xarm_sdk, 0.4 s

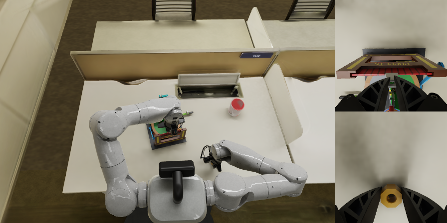R 221 -266 13, 0 1 -100, 98 20 0, 29. L 366 -1 200, 1 0 -100, -21 98 0, 16. Camera -106 45 1272, 48 -3 -87, -4 -100 1
right.set_servo_cartesian([221.2, -265.9, 13.2, 179.8, -0.3, 101.5])
right.set_gripper_position(275)
left.set_servo_cartesian([366.0, -0.8, 200.2, -179.8, 0.7, -168.0])
left.set_gripper_position(151)

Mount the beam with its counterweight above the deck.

right.set_gripper_position(0)
left.set_servo_cartesian([365.3, -0.9, 165.8, -179.8, 0.3, -167.9])
left.set_gripper_position(0)
